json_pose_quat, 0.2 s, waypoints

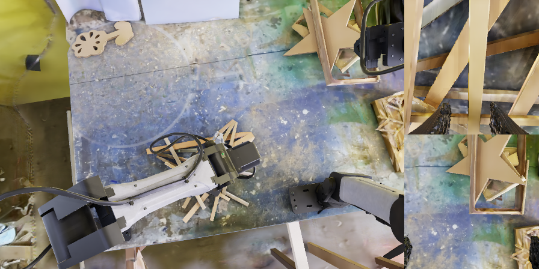R 273 -359 312, 45 -1 -89, 0 -100 1, 94. L 98 13 40, 2 13 -99, -63 -77 -11, 34. Camera 52 16 820, 20 -3 -98, -15 -99 0
{"right": {"position": [0.273, -0.359, 0.312], "rotation": [0.004, 0.973, -0.001, 0.231], "gripper": 0.094}, "left": {"position": [0.098, 0.013, 0.040], "rotation": [0.066, -0.940, 0.333, 0.013], "gripper": 0.034}}

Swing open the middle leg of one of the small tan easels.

{"left": {"position": [0.099, 0.009, 0.036], "rotation": [0.052, -0.942, 0.332, 0.007], "gripper": 0.033}}
